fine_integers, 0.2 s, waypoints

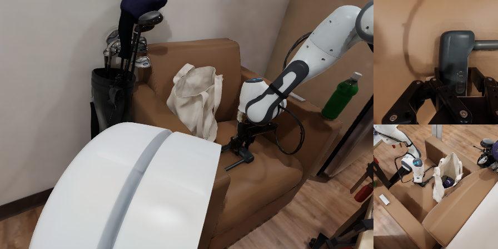R 564 -56 -196, -16 5 -99, 25 97 1, 54. Camera 279 680 482, 53 -60 -60, -70 -71 9
56422,-5569,-19648,-3674,-29562,-422,5419

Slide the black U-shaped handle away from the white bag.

56917,-5664,-18715,-3267,-29848,-314,1338
